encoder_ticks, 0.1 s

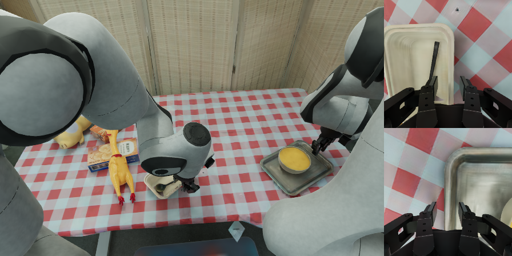R joints -31 25 -1 -131 1 156 76, 454 -530 36, 1 -1 -100, -45 89 -1, 35. L joints -27 7 -8 -156 47 159 -76, 319 31 52, 17 18 -97, -73 -64 -25, 35. Camera -100 -8 762, 70 -1 -72, -4 -100 -2
1701,2330,2033,563,2062,3821,2907,35,1743,2129,1958,277,2584,3857,1187,35

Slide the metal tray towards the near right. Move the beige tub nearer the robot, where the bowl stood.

1701,2329,2033,562,2062,3821,2907,36,1744,2122,1956,273,2575,3855,1194,40
